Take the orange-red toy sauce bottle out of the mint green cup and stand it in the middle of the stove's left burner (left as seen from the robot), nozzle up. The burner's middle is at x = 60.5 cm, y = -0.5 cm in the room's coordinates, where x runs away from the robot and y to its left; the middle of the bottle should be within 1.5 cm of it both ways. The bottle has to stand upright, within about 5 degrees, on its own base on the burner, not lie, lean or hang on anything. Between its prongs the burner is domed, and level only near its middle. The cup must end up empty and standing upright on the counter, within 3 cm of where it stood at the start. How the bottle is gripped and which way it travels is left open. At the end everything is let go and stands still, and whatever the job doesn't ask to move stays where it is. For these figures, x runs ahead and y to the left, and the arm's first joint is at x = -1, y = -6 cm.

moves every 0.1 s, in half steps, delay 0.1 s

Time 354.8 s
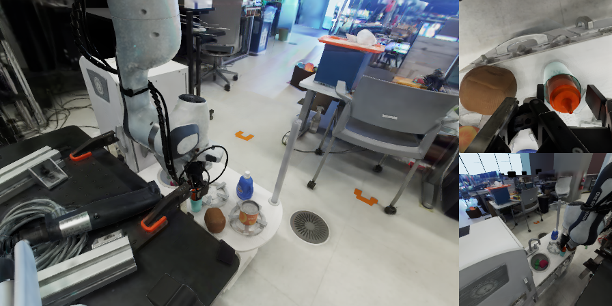C538 R481650380500600500441500581051e451486340

R505506503
R505504503
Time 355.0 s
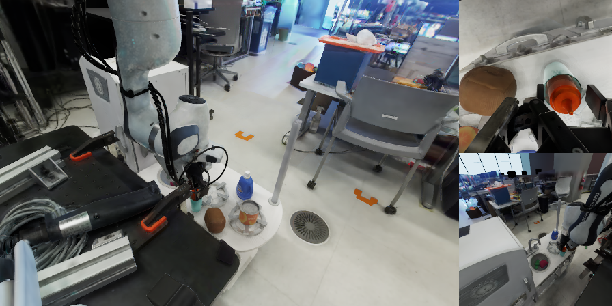C538 R481650380500600500441500581051e451486340

R505502503
R505502503
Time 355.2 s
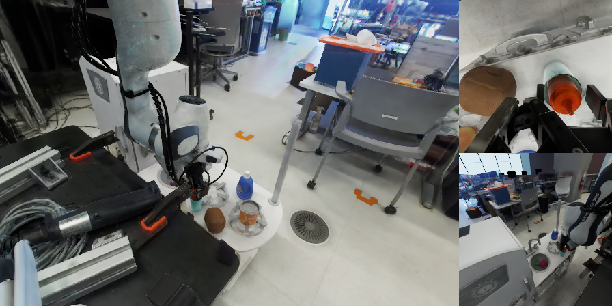C538 R481650380500600500441500581051e451486340

R503502503
R503502503
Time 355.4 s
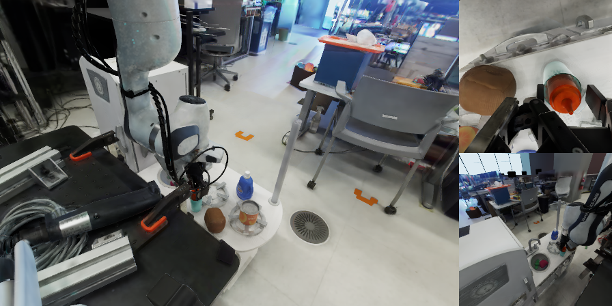C538 R481650380500600500441500581051e451487340

hold
hold
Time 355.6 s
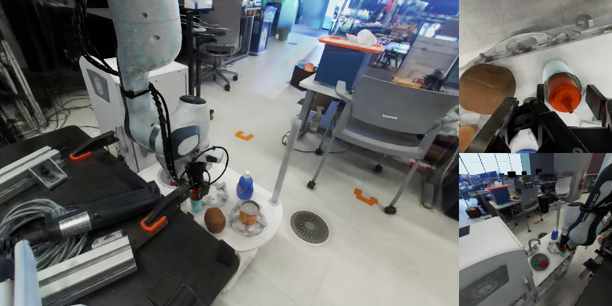C538 R482650381500600500441500580051e451487340

hold
hold
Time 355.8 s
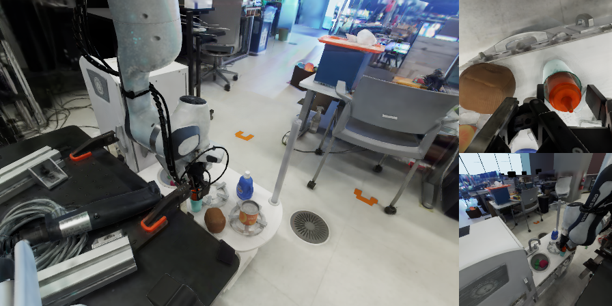C538 R482651381500600500440500580051e451487340

R499500498500500502460
R499500498500500502460
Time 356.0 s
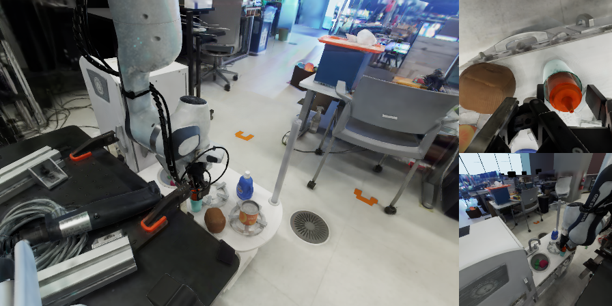C538 R482651381500600500440500580050e451487340

R499498498500500500460
R498498500500502500460
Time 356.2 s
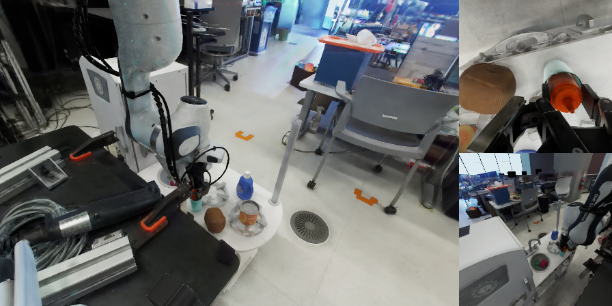C538 R482651381500600500440500580037e451487339

R498498500500500500466
R498498500500500500467
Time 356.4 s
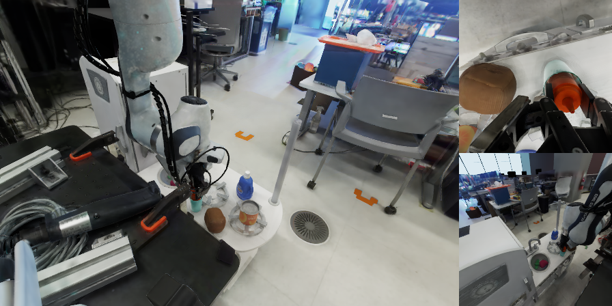C538 R482651381500600500440500580033e451487339

R498498500500500500467
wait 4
R497488497
R493476494
R492458492
R490442489
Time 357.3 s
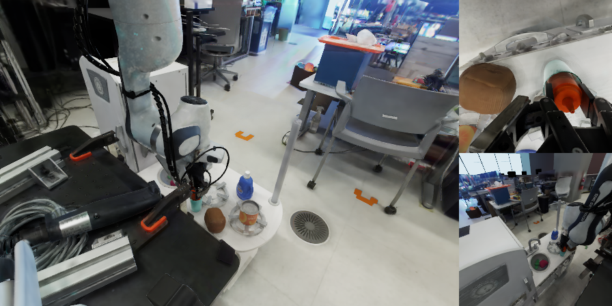C538 R482650381500600500440500580033e451487339

R492428490
R494420490
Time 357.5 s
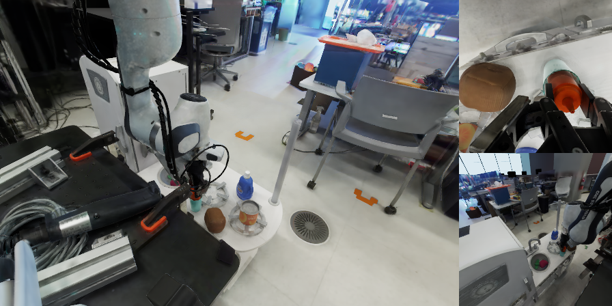C538 R481648381500600500440500580033e451484339

R495418488
R493418486
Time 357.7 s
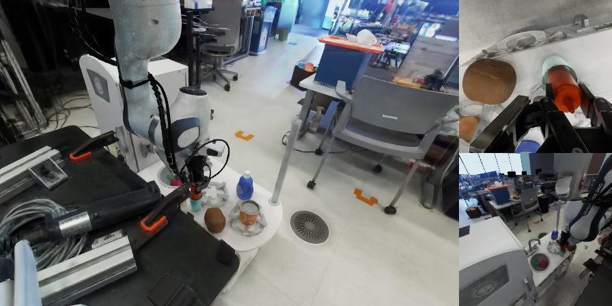C538 R482644381500600501440499580033e451480339

R492420483
R490420483
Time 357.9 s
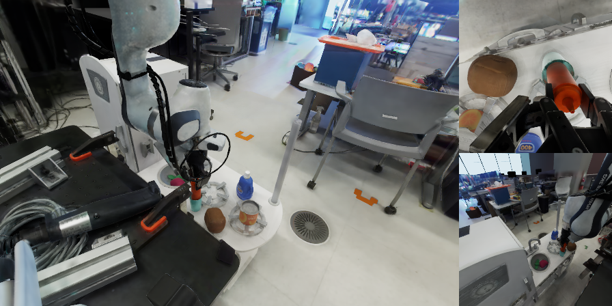C538 R482639382500600501440499580033e451476338

R501420496
R512418509
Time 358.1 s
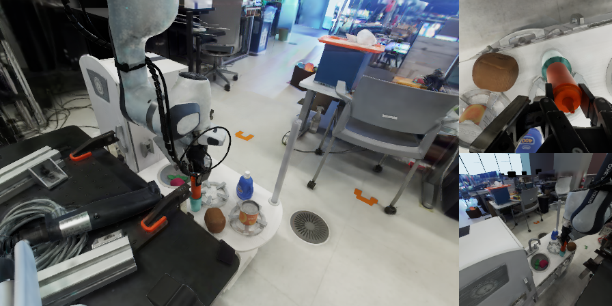C538 R482634382500600501440499580033e450472337

R531440531
R546462547
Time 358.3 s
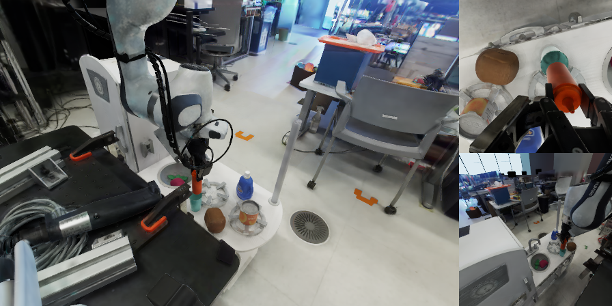C538 R483630383500600501440499580033e449468337

R557486560
R559520562
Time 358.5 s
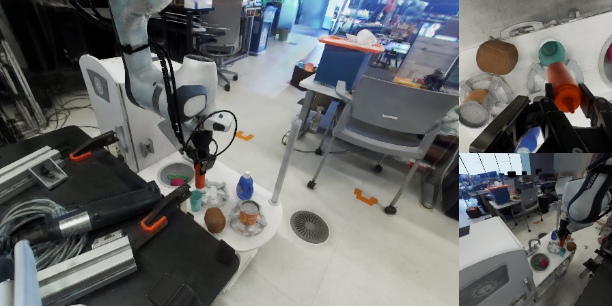C538 R486626386500600500440500580033e449467336

R556544557
R547562549
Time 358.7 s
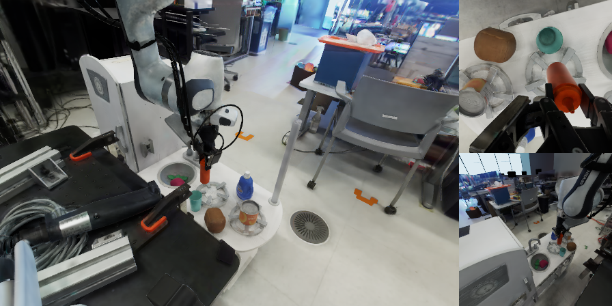C538 R490625391500600500440500580033e450468336

R536562538
R528560530
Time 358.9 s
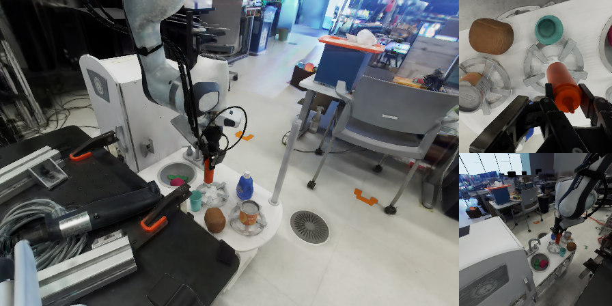C538 R493629393500600500440500580033e451473337

R521552524
R517544521
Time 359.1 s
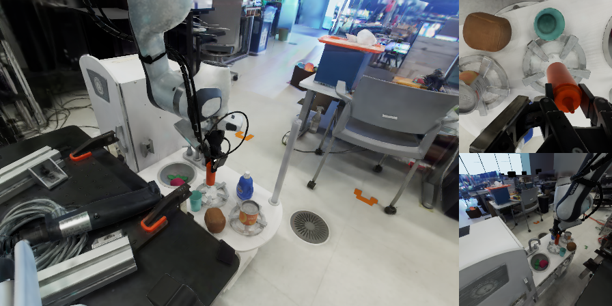C538 R494632395500600500440500580033e451477338

R514536518
R513532516
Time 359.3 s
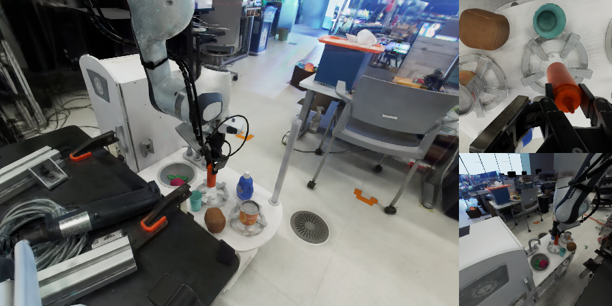C538 R495635395500600500440500580033e452481338

R511524513
R510522511
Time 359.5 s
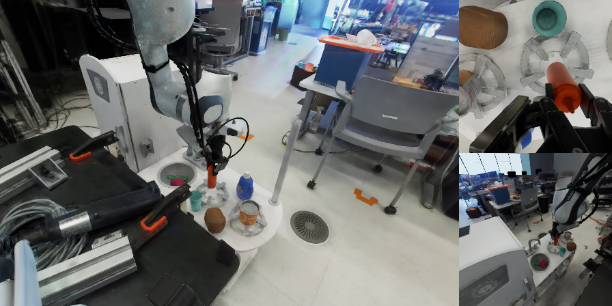C538 R495637396500600500440500580033e452483339

R508522510
R508524510
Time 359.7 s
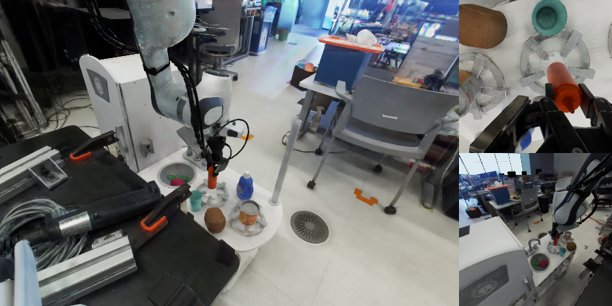C538 R495638396500600500440500580033e452484339

R506522508
R506518508
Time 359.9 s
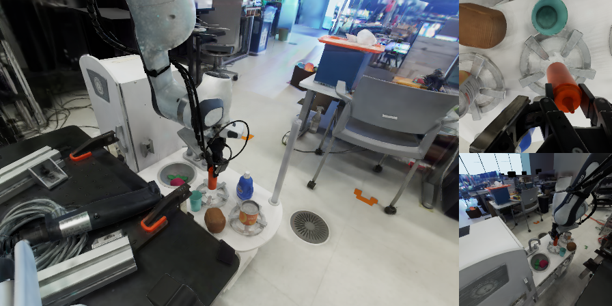C538 R496639396500600500440500580033e452485339

R504512507
R506508508
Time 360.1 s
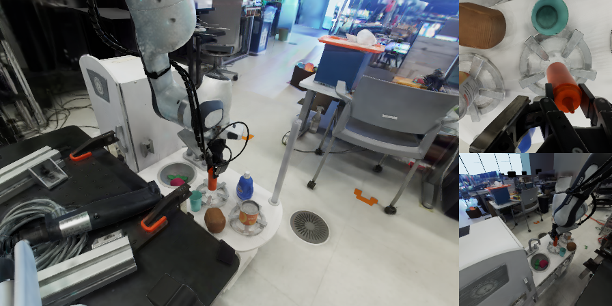C538 R496640396500600500440500580033e452486339

R504506507
R504504507
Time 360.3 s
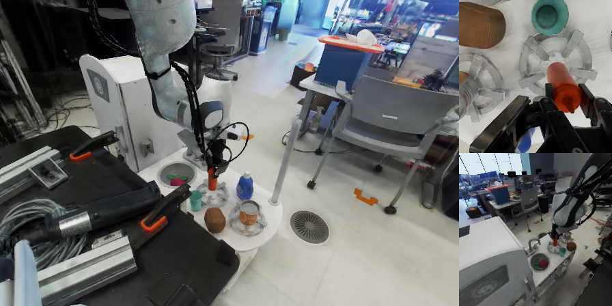C538 R496641397500600500440500580033e452487339

R503504505
R501504502
